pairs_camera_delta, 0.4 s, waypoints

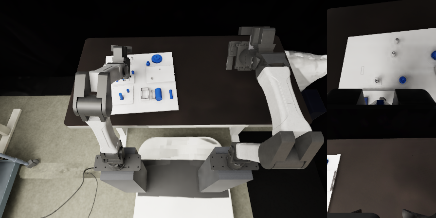R 297 -178 785, 0 -37 93, 100 -1 0, 72. L -210 -172 1003, -14 -25 96, 99 2 15, 10. Camera 848, -2 -47 -88

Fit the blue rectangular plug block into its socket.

R: position x=+0 y=+0 z=+0 rotation rx=-0.1 ry=+0.0 rz=+0.0 grip=+1 | L: position x=+1 y=+7 z=+10 rotation rx=-1.6 ry=-0.3 rz=+0.2 grip=-10
